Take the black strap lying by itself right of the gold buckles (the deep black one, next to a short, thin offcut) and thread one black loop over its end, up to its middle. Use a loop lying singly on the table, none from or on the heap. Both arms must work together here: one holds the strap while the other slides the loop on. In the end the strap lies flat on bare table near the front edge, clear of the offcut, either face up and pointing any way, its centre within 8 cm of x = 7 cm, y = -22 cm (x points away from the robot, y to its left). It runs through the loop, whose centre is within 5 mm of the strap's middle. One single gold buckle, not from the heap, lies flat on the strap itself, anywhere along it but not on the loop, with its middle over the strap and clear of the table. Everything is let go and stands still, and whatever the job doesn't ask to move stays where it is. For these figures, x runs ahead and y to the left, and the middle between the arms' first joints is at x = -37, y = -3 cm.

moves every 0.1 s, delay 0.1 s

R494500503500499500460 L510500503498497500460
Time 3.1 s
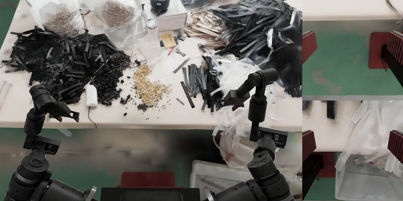C566 R613775360501600502600499500087e638744313 L390777343503600500600497497087e361748306

R488500507500497500460 L521501505496495500460
R478500513500494500464 L538502510492491500464e518488525
R470501517500493500484e493486514 L552502514489486499483e525483532
R465503520500492500500e492484516 L557502517488486498500
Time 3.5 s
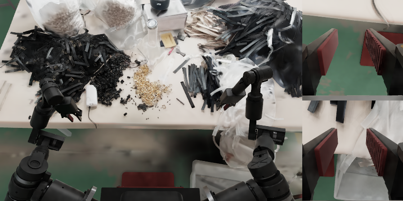C566 R606776363500600501600500505037e635742316 L401777346503600491599498512038e368746312

R465504521499491500500 L561503518488485498500
R465506520499492500500 L564505517487484497500
R464508520500492500500 L563506516487484495500e532484521
R465511519500491500500 L562508516488484494500e527485516
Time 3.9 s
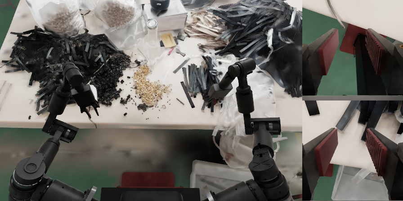C566 R592779372500600500598500518038e629737322 L426779353512596475593499537037e384741323

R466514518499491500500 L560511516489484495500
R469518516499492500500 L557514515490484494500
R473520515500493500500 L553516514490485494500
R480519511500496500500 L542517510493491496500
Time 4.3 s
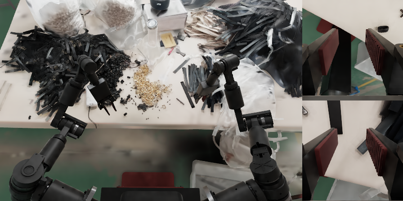C566 R579785379499600499595501530038e620735325 L450784360527590465580499560037e395737328

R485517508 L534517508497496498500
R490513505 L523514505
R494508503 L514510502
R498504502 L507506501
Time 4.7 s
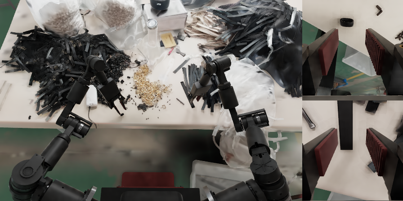C566 R574791382499600499595501532038e616736325 L461789363533587463575500566037e401735329

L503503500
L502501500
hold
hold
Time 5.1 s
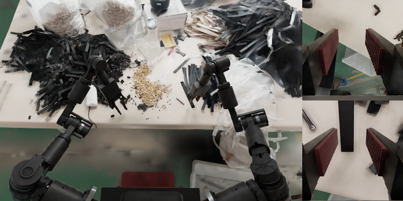C566 R573792382499600499595501532038e616736325 L463790363533587462575500566037e402735329

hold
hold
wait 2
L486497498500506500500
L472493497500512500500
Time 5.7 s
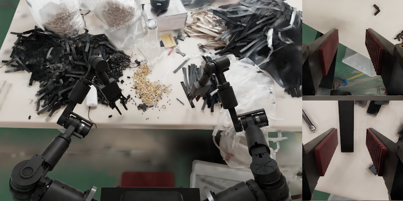C566 R573792383499600499595501532038e616736325 L462790363532587462577500563037e402734329

L459491497500516500500
L450491497500519500500
L460498498500512501500
L474503499500505501500
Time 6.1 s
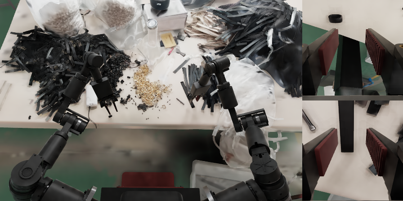C566 R573792383499600499595501532038e616736325 L448787361523587456590498544037e398731332

L487503499
L497501500
hold
hold
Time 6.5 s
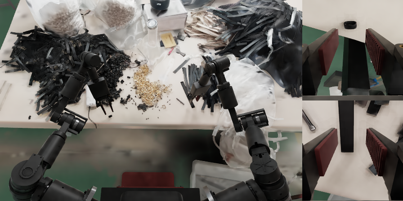C566 R573792383499600499595501532038e616736325 L441788361520587455592499539037e396730332

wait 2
R497502501 L501504495500499500500
R494505501 L503507490500498500500
R494509501 L503515490
R495512501 L502520491500498500500
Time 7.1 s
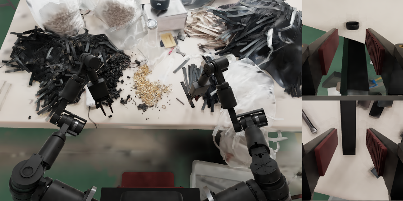C566 R572794383499600500595501532038e615736325 L441790359520587456591500541037e394733330

R498510501 L502517494
R500508500 L500512498
R500504499 L500506500
hold
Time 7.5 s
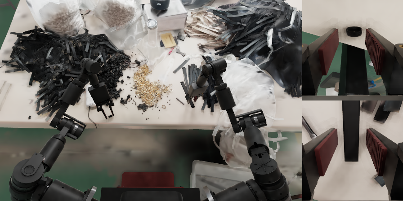C566 R571797384499600500595501532038e614737324 L442796357521587456590499543037e393737327

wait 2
L501500499
R500501499 L502500499
R500502499 L502501499
L502501499
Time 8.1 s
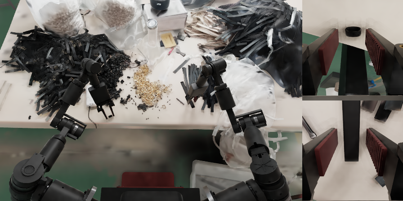C566 R571797383499600500595501532038e614737324 L442796357521587456590499543037e393737327

L501501499
R500501500 L501502499
R500502499 L500502500
R500503499 L500502500
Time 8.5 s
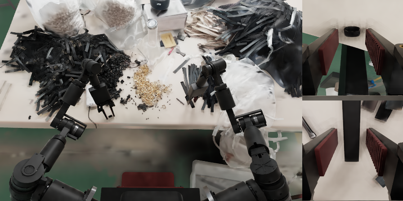C566 R571798383499600499595501532038e614737324 L442797357522587456590499543037e394737327

R500503500 L500502500
R500503500 L500503500
R500503500 L500503500
R500500500 L500500500
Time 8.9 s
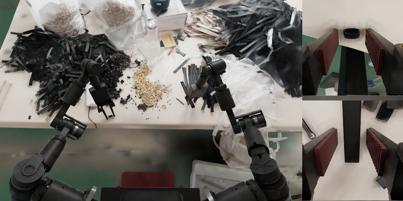C566 R571799383499600500595501532038e614738324 L443798357522587456590499543037e394738327

R500500500 L500500500
R500500499
R500499500
hold
R500499500500500500485 L500500500500500500493
R500500500500500500485 L500500500500500500493
R500500500500500500484 L500500500500500500489
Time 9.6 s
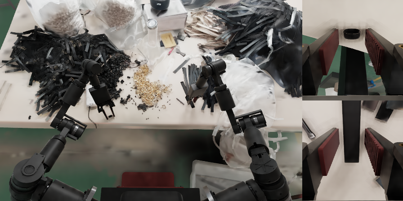C566 R571799383499600500595501532028e614738324 L442798357522587456590499543034e394738327

L500500500500500500494
R500500500500500500493 L500499501500500500492
R500500500500500500495 L501500500500500500494
R500500500500500500493 L500500500500500500492
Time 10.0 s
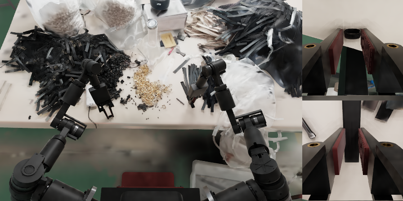C566 R571798383499600500595501532016e614738324 L442797357522587456590499543024e394737327

R500500500500500500495 L500500500500500500494
R500495500502500501495 L504491501500499500495
R500491500504500501495 L508482501500499500495
R500483500504500501506 L528478504500489500505
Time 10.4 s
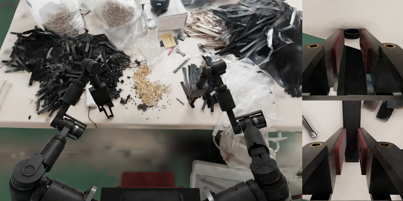C566 R571798383499600502595501532015e615738323 L443796357521587456590500544021e395737327

R500475500504500502500 L545477507500479500500
R501475493503491501500 L556484507501478498500
R502479486501481500500 L561491507501477498500
R502488478500475500500 L563497506501476499500
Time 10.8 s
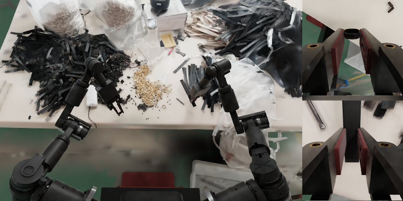C566 R571789381497600506591501541015e619738323 L462788360533587464572501569021e401738326

R503496473500472500500 L563501505501475499500
R503502471500471500500 L563504503500476499500
R503505471500471500500 L562507502500476499500
R504507471500471500500 L561509501501476500500
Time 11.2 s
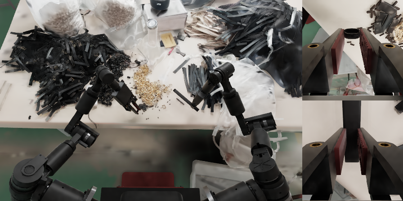C566 R571787369494600504565501576014e626738321 L489789363545587480539500592021e411744320

R504509472500470500500 L560511498501477500500
R503512474500472500500 L554511496501486499500e515503491
R503514477500474500500 L549510495500494499500e510494502
R502515484500483499500 L537508497
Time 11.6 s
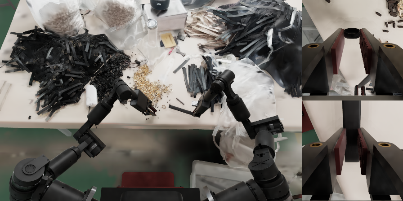C566 R572791358493600501525501597014e634739317 L513793361550587494513500599021e420748313

R502515491500491499500 L531505497
R501511495500495500500 L522503497
R501507498 L514501498e497491509
R500503500 L506500499e493493509
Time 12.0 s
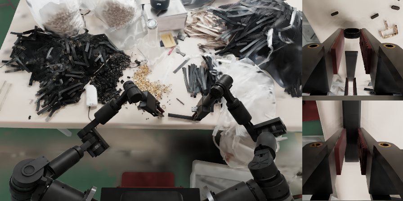C566 R572796354493600500512501599014e638740314 L523795361550587494511500599021e425745314

L499500502
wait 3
R498500500
R495500500
R491500500
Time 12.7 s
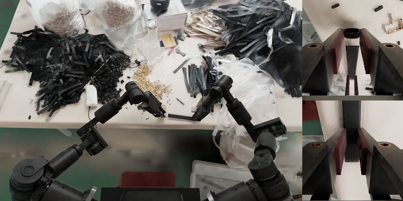C566 R572797354493600500512501599014e638740314 L526795360550587494512500599021e424743316

R489499500
R491499500
R492500500
R496500500
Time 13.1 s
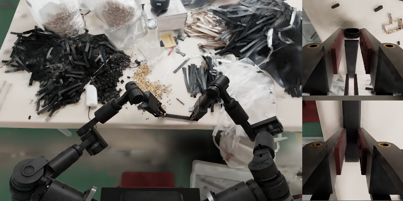C566 R569797354493600500512501599014e635741315 L526795360550587494512500599021e424743316

hold
hold
hold
R495500501
R491500501
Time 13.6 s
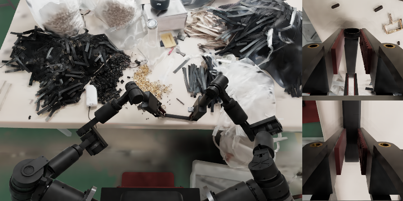C566 R567797354493600500512501599014e633741316 L526795360550587494512500599021e424743316

R490500501 L504501499
R491500501 L507501499e496493508
R494500500 L513500499e499489510
R497500500 L517501499
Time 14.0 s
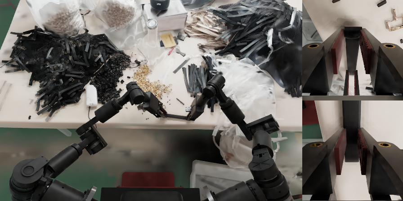C566 R564797355493600500512501599014e631741317 L528795359550586494511501599021e424742317

L521500498
L523500497
L524500496
L523500497e511484506
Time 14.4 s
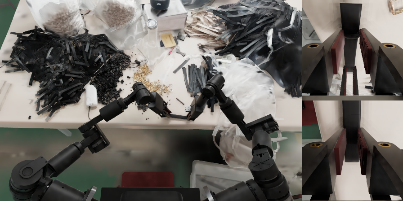C566 R564797355493600500513501599014e630741317 L535796360550587494511500599021e428738318

Re504496502 L522500497e510483507
Re504495502 L519500499
L517500499
L515500498
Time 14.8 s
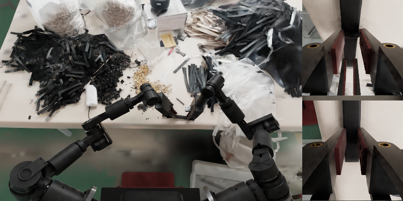C566 R564797355493600500513501599014e631740317 L544796358550587494511501599021e433732320

L510499498
L506500499e500490506
L503500500e497492507
hold
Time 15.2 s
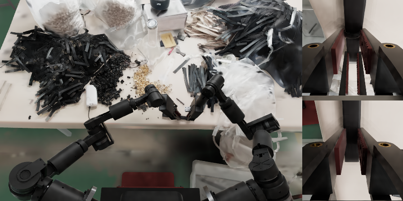C566 R563797355493600500512501599014e631740317 L549796356550586494512501599021e436729320

hold
hold
hold
L500500500500500500514
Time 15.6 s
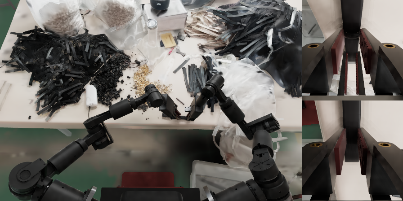C566 R563797355493600500512501599014e631740317 L549796356550587494512500599021e436729321

R500501500 L500500500500500500508
R500501500500500500514 L500500500500500500514
R500500500500500500508 L500500500501500500508
R500500500500500500520 L500500500500500500507e496494506
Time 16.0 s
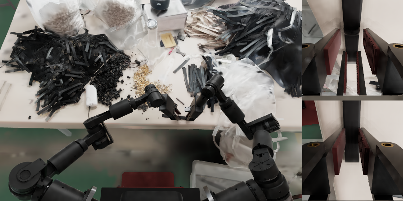C566 R563797355493600500512501599020e631740317 L549796357550587494512500599033e436728321

R500501500500500500515 Le496492507
R498495501500500500513 L493493503
R496488502500500500505 L489485501
R486484507 L472478502
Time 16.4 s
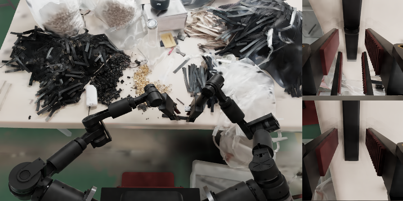C566 R563796355493600500512501599037e630739318 L548794357549587494512500599036e433728323

R478482511 L458473502
R471484515500494500500 L447478503
R467487516500489499500 L442483502
R465491517500486498500 L439489500
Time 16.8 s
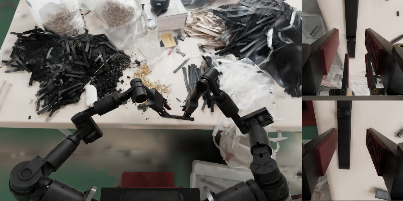C566 R554789360494600499506501600038e620735324 L530783359550587495511499599036e418731327

R464493517500484498500 L438492499
R465496517500485498500 L438496497
R464498517501485498500 L438498496e458516490
R466501515501486498500 L441500495e463516487
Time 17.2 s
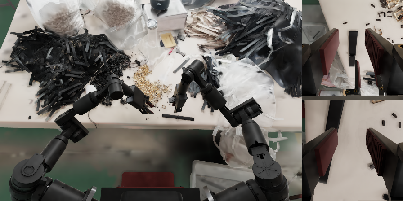C566 R540788367497600498482501598038e605727330 L504779361550587496511499599036e398735327

R468502514501487498500 L447501493
R475505512500490498500 L456502493
R480508509500492499500 L464502493
R488508505500496500500 L476503493
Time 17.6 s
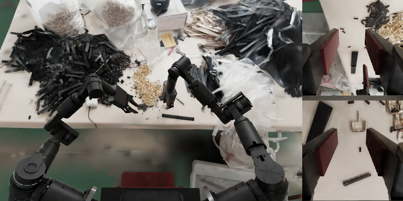C566 R529789373500600498466501594038e593720332 L484778362550587496510499599036e385740323

R495507501 L486503493e493505494
R498504500 L495502492e500504497
L502502492
L504502492
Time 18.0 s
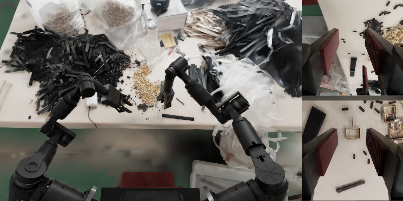C566 R526791374500600498463501593038e590720332 L475778363550587497509499600036e380742321

L504502492
L503502492
L503502492
L502501495
L501500497
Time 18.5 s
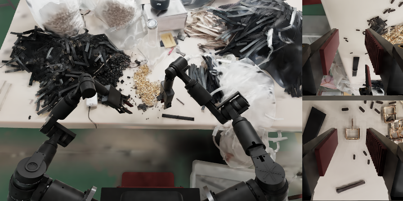C566 R526791374500600498463501593038e590720332 L476778361550587495510499599036e380742321

L501500499
L501500499
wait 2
R501503501
R502505501
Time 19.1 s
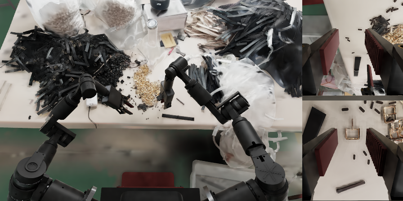C566 R526791374500600499463501593038e590720332 L476778360550587494511500599036e380742321

R502509501500499500500
R502513501500498500500
R502514500
R501513499
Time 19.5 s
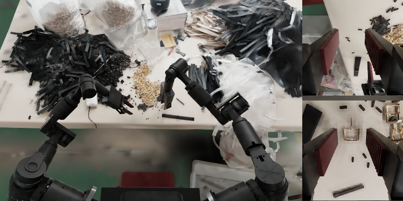C566 R526795375500600499461501592038e591721331 L476778360550587494511500599036e380742321

R501509500
R500505500
R500502500
hold
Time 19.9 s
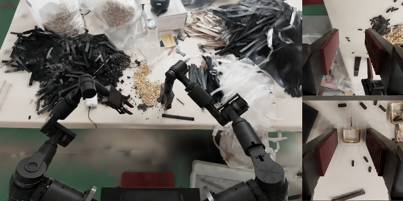C566 R527799375500600499461501592038e591723331 L476778360550587494511500599036e380742321

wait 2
R500501500500500500492
R500500500500500500492
R500500500500500500488
R501501499500500499495
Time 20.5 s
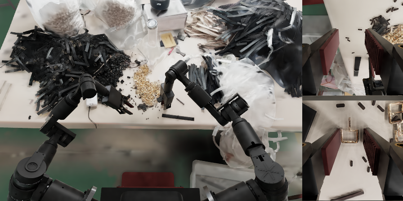C566 R526799375499600499461500592029e591723331 L476778360550587494511500599036e380742321

R501500499500500500492
R500500499500500500495
R500501500500500500494
R500501500500500500495
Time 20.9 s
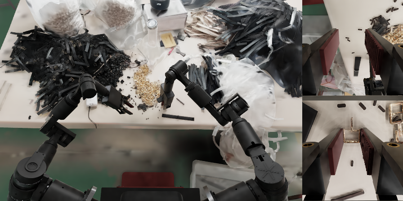C566 R526798375500600499461500592023e591723331 L476778360550587494511500599036e380742321

R502493496500501500495
R504485493500503500495
R510482483500517500505
R516482472500531500500
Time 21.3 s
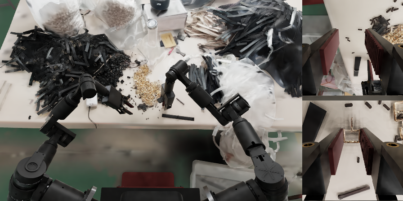C566 R527796373500600499463501593022e592723331 L476778360550587494511500599036e380742321

R518492469500530500500
R517500470500527500500
R511505480500515500500
R506508490
